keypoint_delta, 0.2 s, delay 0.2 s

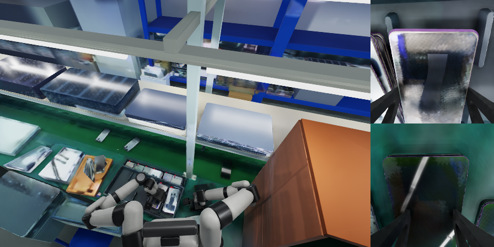R 95 1237 353, -1 100 3, -15 -3 99, 48. L -190 1173 378, 1 100 -1, -93 1 37, 75. Camera 1264, 0 74 67, 100 0 0

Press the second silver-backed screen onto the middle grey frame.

R501509497499499493497500502 L500490500509499497487500507
